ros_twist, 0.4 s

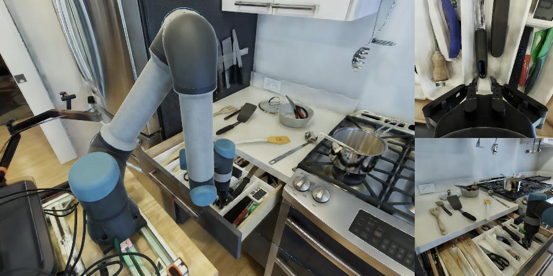R 363 -82 -127, -9 4 -100, 11 -99 -5, 28. Camera -68 -505 632, 55 60 -58, 72 -69 -3

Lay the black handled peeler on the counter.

twist: {linear: {x: 0.002, y: -0.009, z: 0.000}, angular: {x: -0.23, y: -0.02, z: 0.01}}
gripper: {position: 0.028}
